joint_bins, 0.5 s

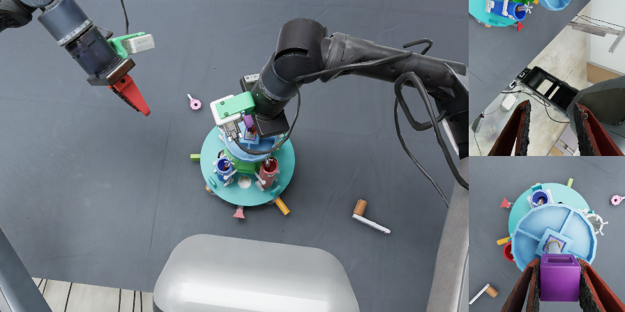R joints 55 168 -86 20 -79 -32, 420 15 309, -10 23 -97, 91 41 0, 24. L joints -52 138 -98 -54 93 -15, 404 209 364, -48 -58 -66, -29 -60 74, 31. Camera 159 23 1027, 26 3 -96, 10 -99 0

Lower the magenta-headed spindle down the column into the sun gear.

122 127 130 122 129 129 32 128 128 128 128 128 128 100
